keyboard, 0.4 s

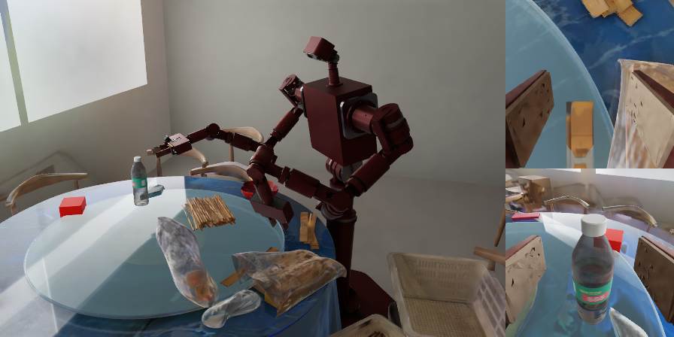R -424 607 1870, -86 25 -45, -46 1 89, 56. L 96 736 1428, 31 86 40, 78 1 -62, 43. Camera 871, 0 34 94, 100 0 0

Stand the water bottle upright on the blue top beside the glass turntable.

R> a16 f4 s8
